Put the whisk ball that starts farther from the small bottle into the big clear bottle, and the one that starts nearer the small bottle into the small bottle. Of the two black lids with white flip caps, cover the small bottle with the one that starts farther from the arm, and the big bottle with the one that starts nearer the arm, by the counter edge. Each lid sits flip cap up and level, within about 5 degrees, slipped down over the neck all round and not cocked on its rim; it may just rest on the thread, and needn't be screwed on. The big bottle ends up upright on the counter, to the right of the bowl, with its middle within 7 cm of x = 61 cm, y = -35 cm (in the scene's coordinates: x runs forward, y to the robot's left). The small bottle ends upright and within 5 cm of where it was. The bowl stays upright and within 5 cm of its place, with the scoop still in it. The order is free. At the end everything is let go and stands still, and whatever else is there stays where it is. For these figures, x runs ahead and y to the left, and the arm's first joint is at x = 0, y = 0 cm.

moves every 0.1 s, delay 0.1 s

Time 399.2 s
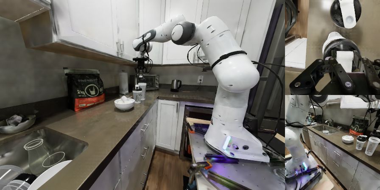C513 R498505491500600499402500521041e565441393

R505513500
R503514500
R502513500
R502512499
R501512499
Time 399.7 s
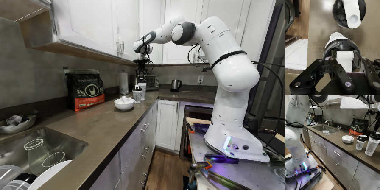C513 R499509492501600498403501522041e565441393

R501511499
R501511499
R501511499
R501509499
R501506499
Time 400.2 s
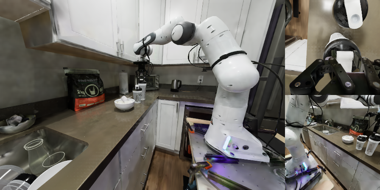C513 R499512492501600498403501522041e565441393

R501504499
R501503499
R501502499
R501502499
R502502497
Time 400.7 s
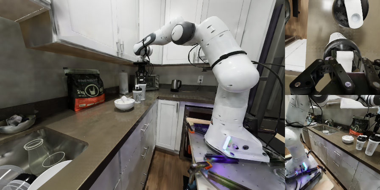C513 R499513492500600498402501522041e565441393

R502502497
R502502497
R501501498
R501501499
hold
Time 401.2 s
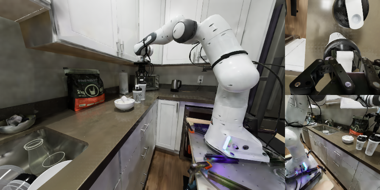C513 R499513491499600500402499521041e566439392

hold
hold
hold
R501501500500500499525
R501501500500500499525
R500501500500500499525
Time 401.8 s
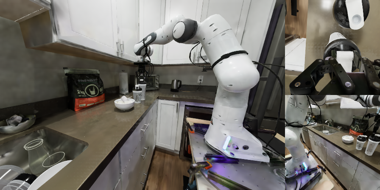C513 R499514491500600500402500521044e566439391

R501500501500501499518
R501498503501501500509
R501497503
R500497503
R499498502
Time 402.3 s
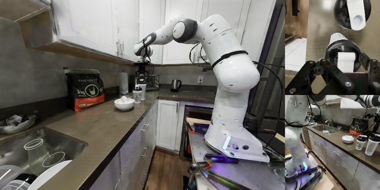C513 R500514491500600499402500521066e566439391

R498498501
R498498501
R498498501
R498498501
R499484500500500500506
R501470498500500500506
R507462489500500500519
R515460480499501499514
R521466472498501499514
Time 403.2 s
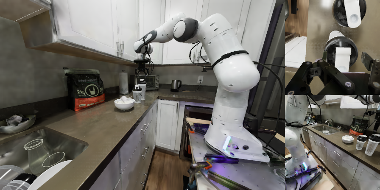C513 R500507491499600502402499521079e567438390

R525472466497501499505
R521486470497501499500
R516496477497501499500
R511503483
R507507488
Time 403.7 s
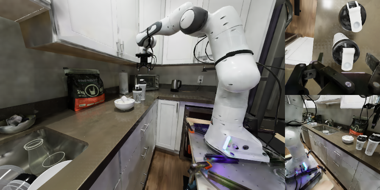C513 R505496485499600502402499521088e573432384

R505507491
R504506493
R504503494
R503500496
R502499498
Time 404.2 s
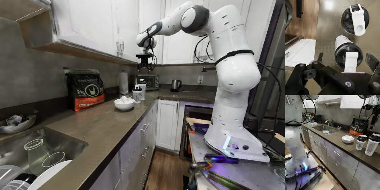C513 R506499483500600500402500522088e573431383

R501498499
hold
hold
hold
hold
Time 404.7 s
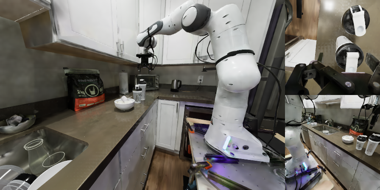C513 R506498482500600500402500522088e574430383

hold
hold
hold
hold
hold
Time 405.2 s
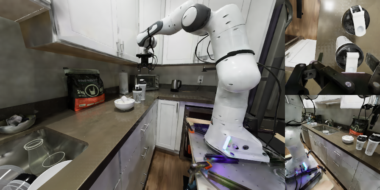C513 R506498482500600500402500522088e574430383

hold
hold
hold
hold
hold
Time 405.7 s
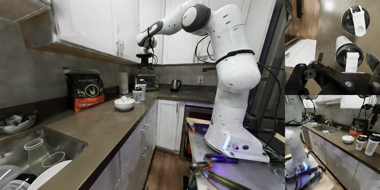C513 R506498482500600500402500522088e574430383

done
